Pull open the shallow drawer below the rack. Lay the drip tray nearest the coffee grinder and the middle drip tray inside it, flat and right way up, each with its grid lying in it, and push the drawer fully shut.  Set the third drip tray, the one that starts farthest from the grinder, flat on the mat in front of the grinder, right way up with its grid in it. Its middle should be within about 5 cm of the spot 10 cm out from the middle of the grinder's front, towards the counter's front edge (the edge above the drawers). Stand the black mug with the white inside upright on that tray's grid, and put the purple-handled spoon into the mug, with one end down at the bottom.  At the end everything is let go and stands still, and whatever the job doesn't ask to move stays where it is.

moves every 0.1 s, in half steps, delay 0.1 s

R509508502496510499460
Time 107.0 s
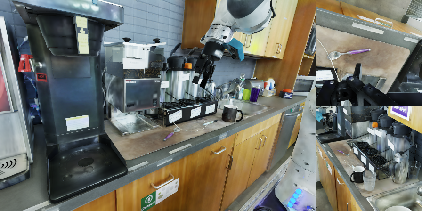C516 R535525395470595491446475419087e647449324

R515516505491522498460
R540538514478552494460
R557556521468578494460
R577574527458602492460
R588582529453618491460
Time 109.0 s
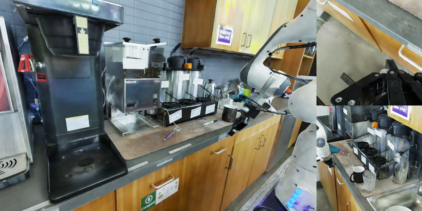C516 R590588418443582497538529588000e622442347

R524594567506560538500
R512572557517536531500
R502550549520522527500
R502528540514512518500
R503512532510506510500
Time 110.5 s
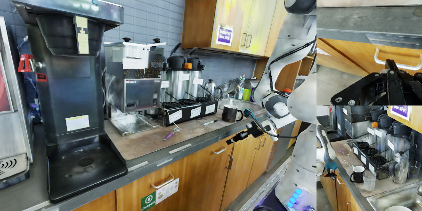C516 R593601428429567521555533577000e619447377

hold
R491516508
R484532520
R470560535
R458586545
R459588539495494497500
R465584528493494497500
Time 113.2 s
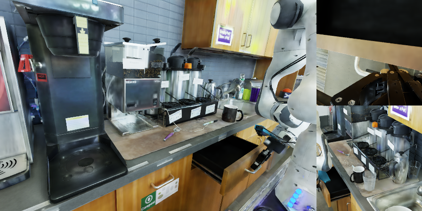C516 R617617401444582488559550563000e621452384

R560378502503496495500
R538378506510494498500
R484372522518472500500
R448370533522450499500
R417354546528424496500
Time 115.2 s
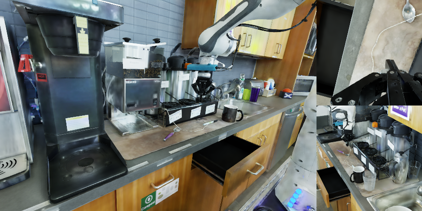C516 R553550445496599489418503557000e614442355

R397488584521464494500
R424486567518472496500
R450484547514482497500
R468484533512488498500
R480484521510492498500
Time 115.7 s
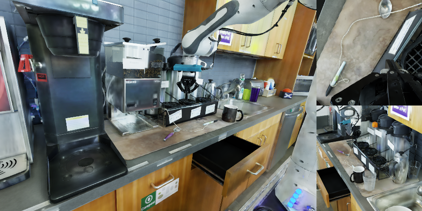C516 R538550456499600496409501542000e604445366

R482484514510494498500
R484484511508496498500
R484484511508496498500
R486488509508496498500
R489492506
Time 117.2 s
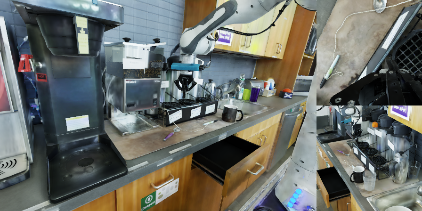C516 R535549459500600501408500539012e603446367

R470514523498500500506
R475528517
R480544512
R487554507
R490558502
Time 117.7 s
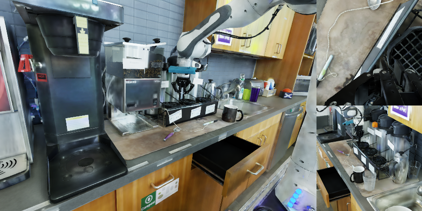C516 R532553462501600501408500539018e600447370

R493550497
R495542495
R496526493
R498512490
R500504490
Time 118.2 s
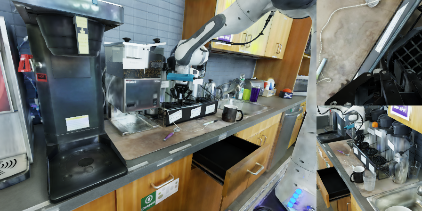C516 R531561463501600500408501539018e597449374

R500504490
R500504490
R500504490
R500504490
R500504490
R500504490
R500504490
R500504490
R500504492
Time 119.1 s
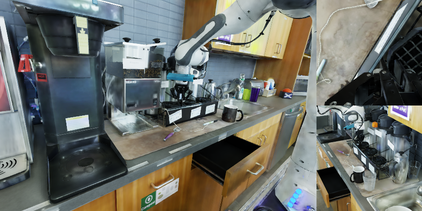C516 R531561462500600500408500540018e597449374

R501504494
R501504496
R502504498
R502504498
R502504498
R502504498
R502502498
R502502498
R502502498
R502502498
hold
R502502498500500500483
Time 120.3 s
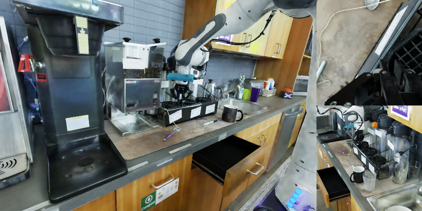C516 R531562462500600500408500539018e597449373

R502502498500500500483
R504502499500500498485
R505500503500502498495
R505482503
R505466503
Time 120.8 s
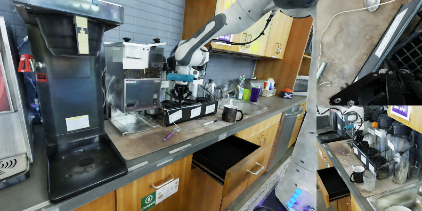C516 R531562461500600500408500539003e598449372

R508438498
R511412494
R513404493
R513404493
R510426498
R505446505
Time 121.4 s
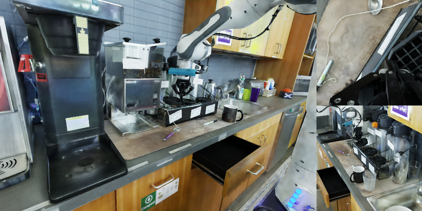C516 R532553459499600499408500539003e600447370

R504462507
R502470510
R502470510
R502470510
R502470512
R500474510
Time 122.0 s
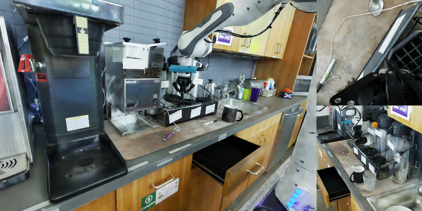C516 R532550458500600499408500539003e601446368

R500484508
R501494506
R501502504
R503506504
R500506502
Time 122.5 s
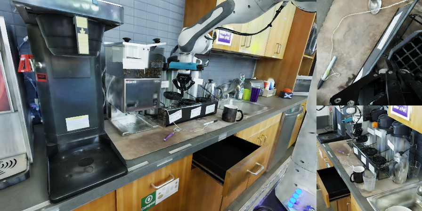C516 R532547459500600500408500540003e602446368

R500506502
R500506502
R500506502
R500506500
R498504500
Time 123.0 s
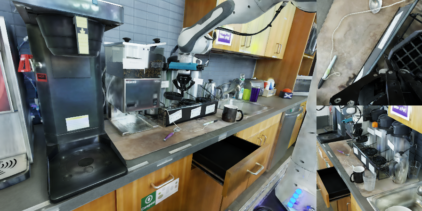C516 R533548459501600500408501540003e602446368

hold
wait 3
R512496489500492500497
R524494477498486500497
R563488440496466499497
R601484406491450498497
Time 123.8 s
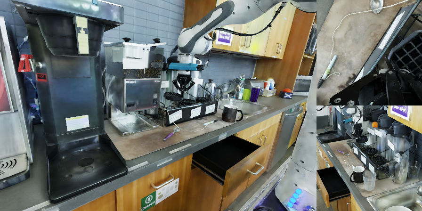C516 R534548458501600499406502535003e604445366

R648482384488436500497
R680484373485430505497
R703492377484428509497
R714500378482428514497
R715508382483426516497
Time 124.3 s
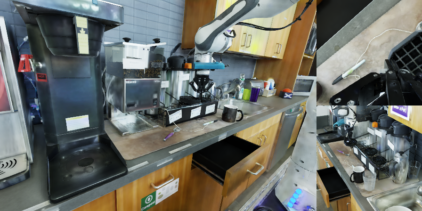C516 R563547442504599489400503496003e618442352

R711512383483426516497
R697522386483428516497
R686532390483428516497
R646560407487440515497
R612584420491450514497
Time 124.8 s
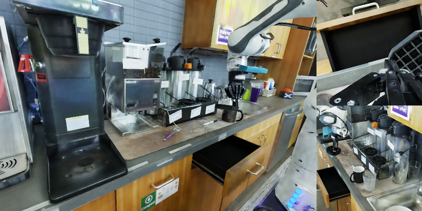C516 R600552426504597478411494455003e633443337

R560618443494464511497
R519646465500476508497
R492658483503484505497
R480660492503490504497
R473642499504492501497
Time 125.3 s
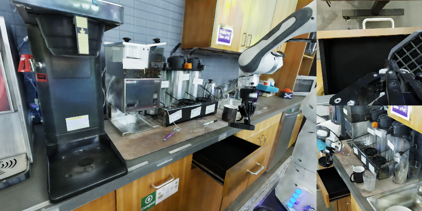C516 R607572419503597476418489444003e635443338

R468622503505494503497
R462608504507496505497
R458598503509498506497
R459598500517498505497
R463600499521498502497
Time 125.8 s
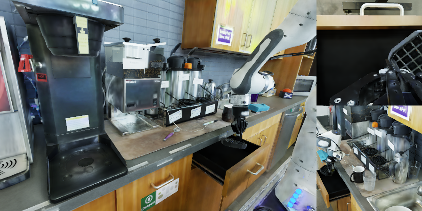C516 R602593419505598480419492441003e623442356

R466600495527498501497
R468602494528498498497
R476588493524500499497
R484578493518502498497
R495562497510500498497
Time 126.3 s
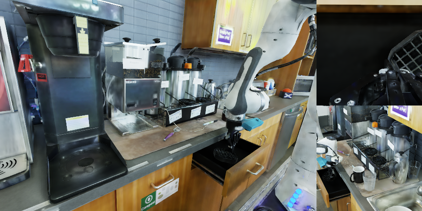C516 R595609419505600495420501440003e608446370

R505550503
R510532508
R511516512
R509506513
R508502509
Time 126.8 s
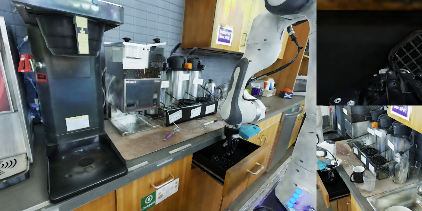C516 R594617419506600497420503440003e600450378

R507502507
R507502505
R507502503
R506502501
R505502497
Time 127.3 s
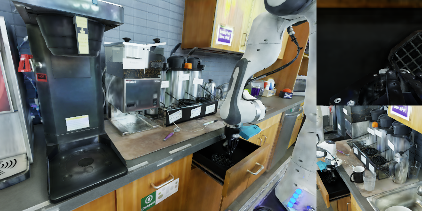C516 R594617420505600499420503440003e600450379

R503502495
R503502495
R503502495
R503502495
R503502495
R503502495
R503502495
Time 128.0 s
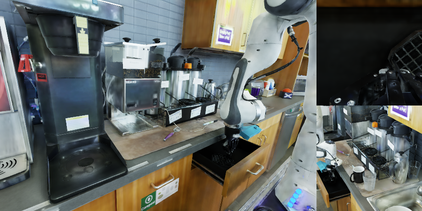C516 R594617420505600499420504440003e600451379

R503502495500500500514
R503502495500500500514
R503484493497500505514
R500466492493500507500
R498430488491500516500
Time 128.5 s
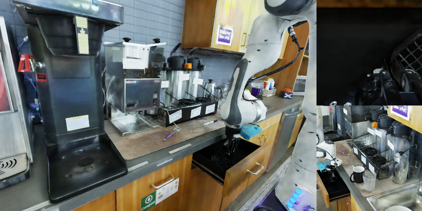C516 R595617420505600500420504440017e602450378

R496394489488500523500
R491356494489500527500
R489330496491500526500
R487304497494500520500
R493288495497498513500
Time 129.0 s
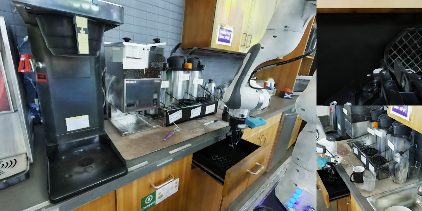C516 R596603420495599491420490441017e614444363

R496282501497502507500
R495280507498508502500
R484298532499524496500
R474318552498540492500
R453352589498564488500
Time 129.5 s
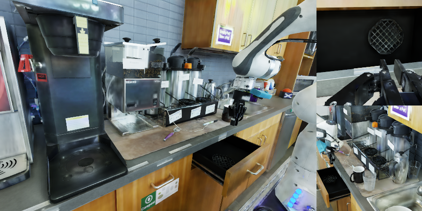C516 R591566424487599490416484448017e626443333

R437380619495584487500
R419418641495598487500
R405446656494606489500
R399470664492610489500
R395480675496614491500
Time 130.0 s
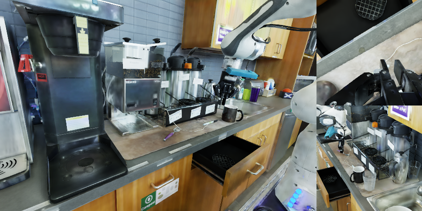C516 R580551443489599497401489495017e621442339

R397486674498610492500
R404484671500606490500
R423482651500590490500
R435478632502578489500
R455476599502558489500
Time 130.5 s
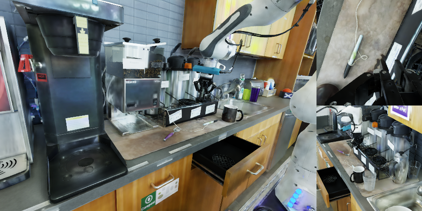C516 R560552472492600502420492559017e611444365

R470474574500542490500
R485472544500526492500
R495470524500516492500
R502468510500510492500
R505468503500506492500
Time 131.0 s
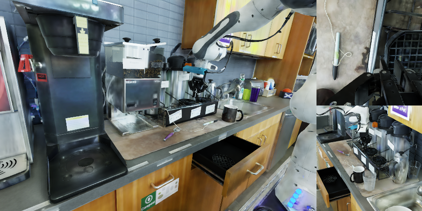C516 R556552480492600504430492571017e607447375

R505468503498504492500
R506468501498504492500
R504472501498504492500
R504480499499502494500
R505490497
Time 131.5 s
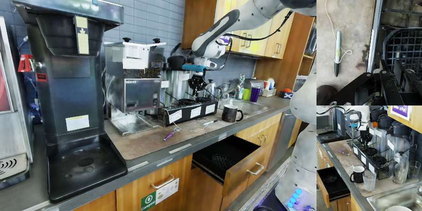C516 R556549481495600504432494573017e607447375

R505498497
R505502497
R504502497
hold
hold
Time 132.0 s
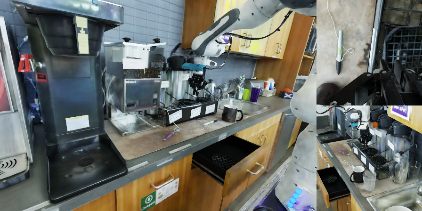C516 R557548481497600503432496573017e607448375

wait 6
R498514500500498498500
R495526503497498496500
R493548506495496495500
R490568510493496493500
R490568512495498495500
R491562516
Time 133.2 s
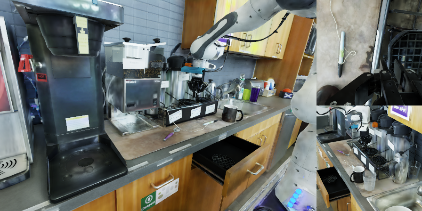C516 R557555479500600499430501572017e606449377

R490546520
R491534524
R490522522
R490514520
R490514520
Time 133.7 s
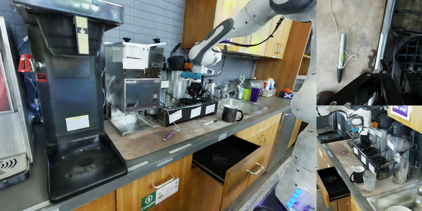C516 R557560479501600498430502571017e605450380

R490514520
R490514520
R491514516
R492512512
R494512511
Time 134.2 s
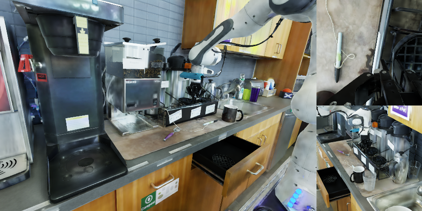C516 R556561480500600499430501572017e605450380

R494512511
R494512511
R494512511
R494512511
R494512511
R494512511
R494512511
R494512511
R495502507
R497494505
R497482507505500505500
R495472507510500510500
R495468507511500512500
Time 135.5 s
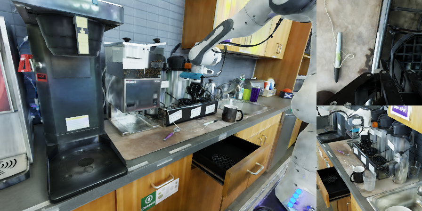C516 R556560481500600501430499572017e605450380

R498468498511500512500
R500470488506500511500
R502472481502500510500
R504476479500498508500
R506478478499498506500
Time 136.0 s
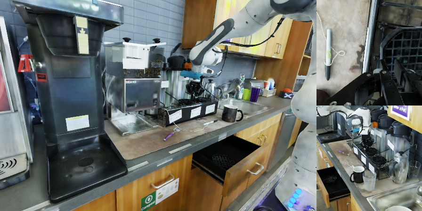C516 R555559484497600506431493572017e605450379

R506480480499498506500
R506480480499498506500
R505480483
R505484487
R504492491
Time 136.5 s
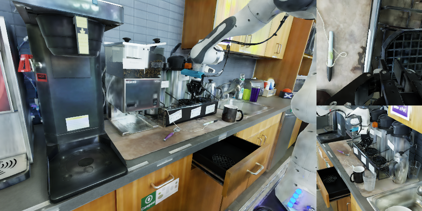C516 R555557483494600506431491572017e606449377

R501500496
R498504500
R496506503
R495504505
R495504505
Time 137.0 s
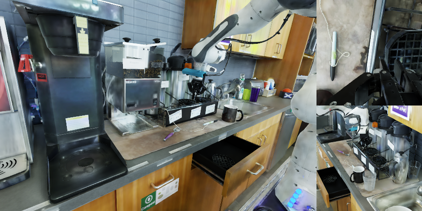C516 R556556481494600506431491572017e607448375

R495502505
R497502505
R497502507
R497502507
R497502507
R497500507
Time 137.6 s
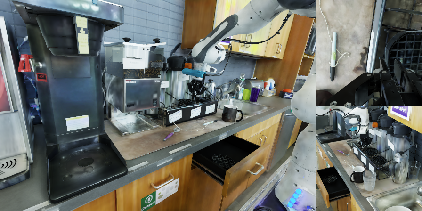C516 R556556481494600506431491572017e607448376

R497500505
R497498505
hold
hold
hold
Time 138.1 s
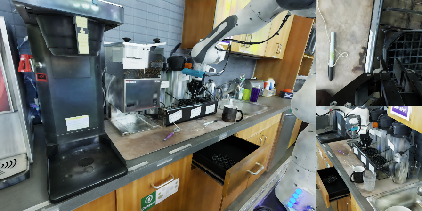C516 R555556482493600506431491572017e606448376

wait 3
R502512498
R504522499
R504528499
R502530500
R502528502
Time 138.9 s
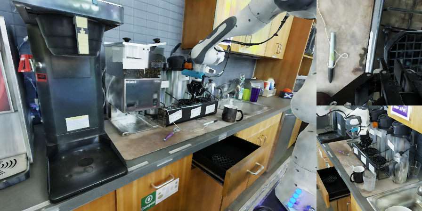C516 R555559482494600505431492572017e606449378

R504526499
R504518499
R505510497
R505504497
R505504495
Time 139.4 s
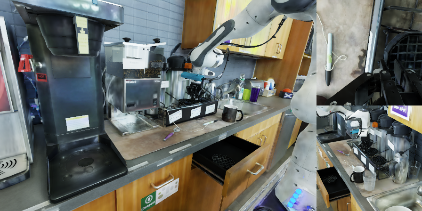C516 R555561483493600505431492572017e605450379

R505504495
R505504495
R505504495
R507504494
R507504493
R507504493
R507504493
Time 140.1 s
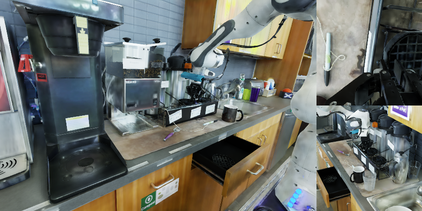C516 R555561483493600507431490572017e606449379

R507504493
R507504493
R505504495
R503504495
R502504498
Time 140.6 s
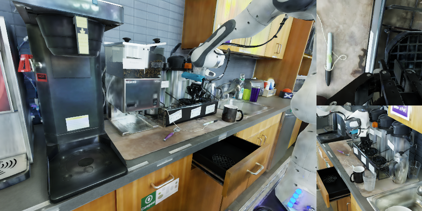C516 R555561482493600507431490572017e606449378

hold
hold
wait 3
R500502498498500498483
R500502498498500498483
R500502498498500498485
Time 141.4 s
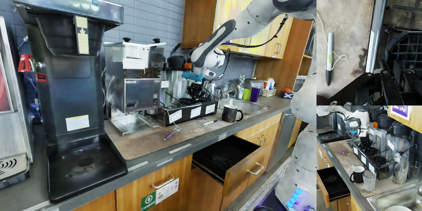C516 R555562482494600507431491572006e606449378

R500502500500500498495
R498484502
R498468502
R504442497
R507414493
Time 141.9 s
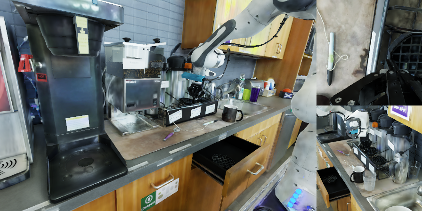C516 R556562481494600506430492571002e606449378

R505404495
R502402500
R497422505
R493442507
R492458510
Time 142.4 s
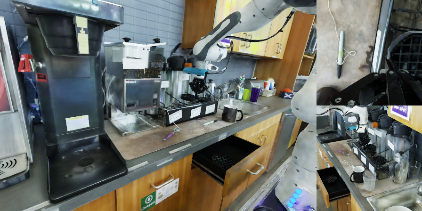C516 R558553479496600505430493572002e608447373

R490464512
R490466512
R490466512
R492468512
R494474509
R495484505
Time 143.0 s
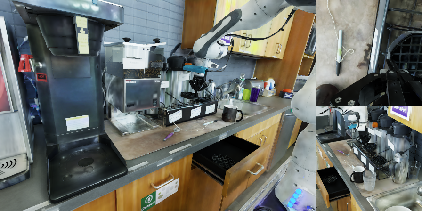C516 R557549480495600507430492571002e608446372

R496494501
hold
R498506498
R498506498
R498504498
R498504498
R498504500
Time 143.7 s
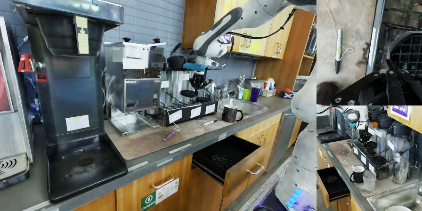C516 R557548480495600507431492571002e608446372

R498504500
R500504500
R500504500
hold
hold
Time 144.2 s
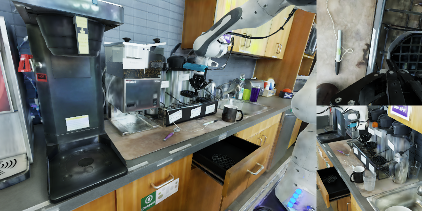C516 R557548480494600506431492572002e608446371

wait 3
R512498487498492500499
R523496475498486498499
R559490439495468495499
R591482406492452491499
R628478376492438491499
R651478359494428493499
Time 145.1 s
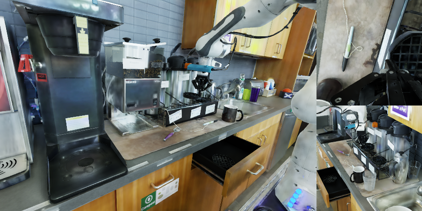C516 R564549474497600502421496561002e610445367

R669486349497424495499
R678496345498422498499
R683504346498420498499
R683508348500418498499
R682518354502418498499
